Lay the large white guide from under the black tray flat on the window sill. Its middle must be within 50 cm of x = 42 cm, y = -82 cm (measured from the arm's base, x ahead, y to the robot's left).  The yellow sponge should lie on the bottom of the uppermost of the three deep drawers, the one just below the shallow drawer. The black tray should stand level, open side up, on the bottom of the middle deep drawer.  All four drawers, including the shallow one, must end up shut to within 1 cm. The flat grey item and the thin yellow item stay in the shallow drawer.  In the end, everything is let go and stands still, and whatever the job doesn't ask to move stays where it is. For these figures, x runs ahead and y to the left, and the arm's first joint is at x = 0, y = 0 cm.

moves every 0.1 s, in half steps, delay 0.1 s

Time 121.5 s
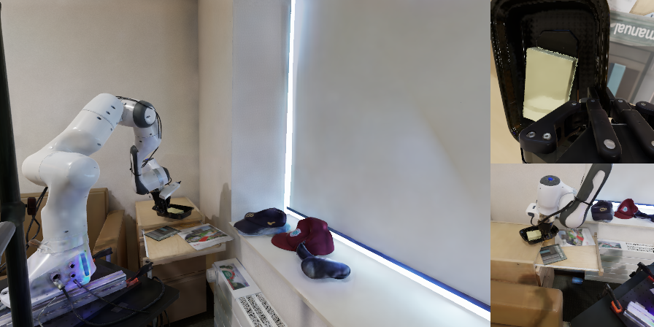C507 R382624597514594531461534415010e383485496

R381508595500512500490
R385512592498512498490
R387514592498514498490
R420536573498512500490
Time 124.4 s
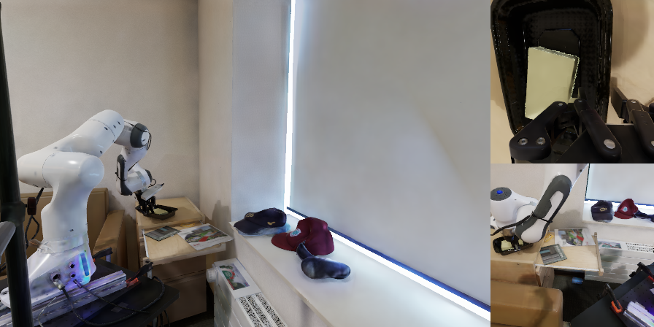C507 R352631618517594530455534418035e371502508

R585418371487530511523
R616444345483540515515
R631468331481544519529
R631480327481546521520
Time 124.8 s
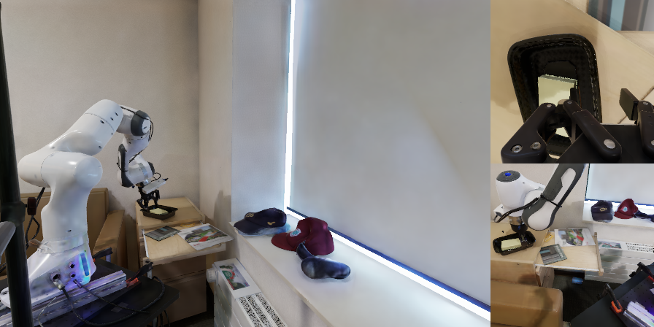C507 R363621608517596524443530424058e376490501

R623490331483546521521
R613496340485544521513
R604510350489538521512
R598522358491534519506
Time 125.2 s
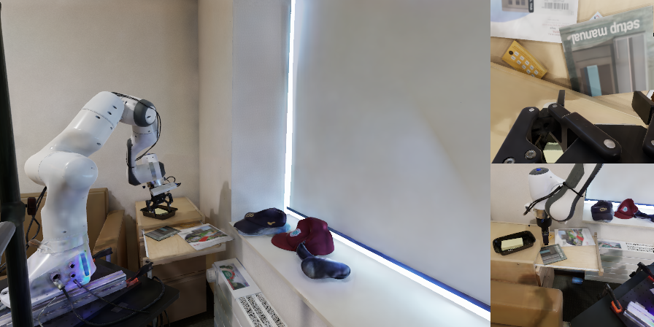C507 R384622586514598511424518437082e386482492

R595534365493530518500
R593542371495526516500
R595546377497526516500
R598548380497524514500
